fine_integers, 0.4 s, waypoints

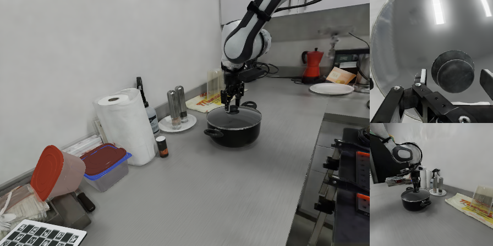R 590 -97 147, 1 1 -100, 19 98 1, 72. Camera 255 597 481, 60 -66 -45, -77 -62 -13
58982,-9739,14703,2957,31228,142,7163

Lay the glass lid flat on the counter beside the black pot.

58981,-9739,14702,2957,31228,142,5646
